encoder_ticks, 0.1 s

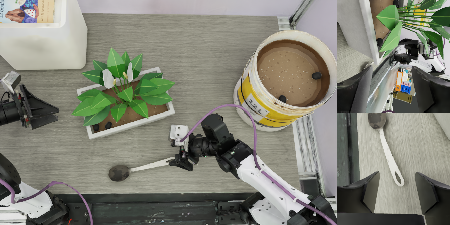R joints 34 71 34 -9 -44 -27, 180 -54 103, 3 86 -51, 99 -10 -13, 60. L joints 32 102 72 -80 71 25, 288 303 184, 41 -86 -31, 7 -31 95, 60. Camera 3 0 1054, 31 -4 -95, -1 -100 4
2432,2851,2434,1950,1544,1745,60,2417,3209,2873,1142,2854,2331,60

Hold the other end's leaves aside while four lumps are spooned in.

2431,2825,2459,2014,1538,1753,60,2417,3209,2873,1142,2854,2331,60
